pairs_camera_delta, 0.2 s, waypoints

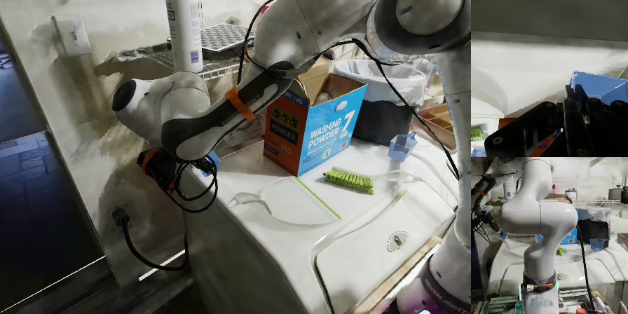R -79 35 791, 38 43 82, -68 -46 57, 3. Camera 559, 0 -82 -58

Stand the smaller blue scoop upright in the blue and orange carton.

position x=+0 y=+0 z=+2 rotation rx=-0.2 ry=+0.0 rz=+0.0 grip=-3
